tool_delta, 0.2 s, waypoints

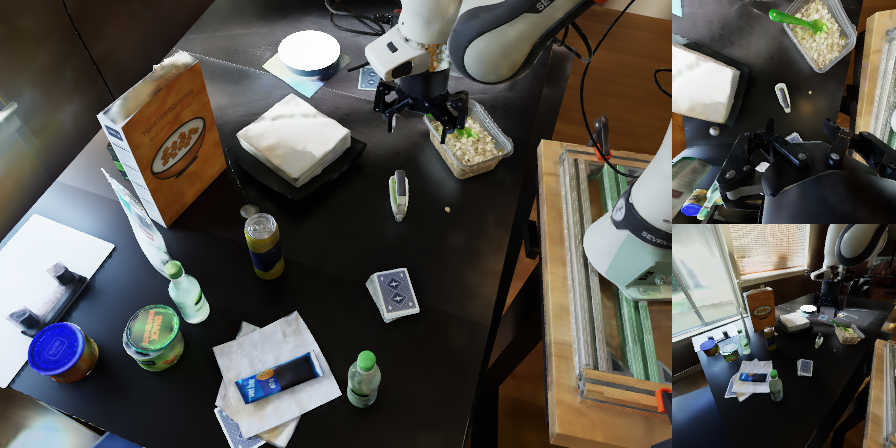R 140 642 621, 5 100 1, 94 -5 -34, 84. Camera 856, 0 83 56, 100 0 0

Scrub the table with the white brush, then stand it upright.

R508488543504499474500
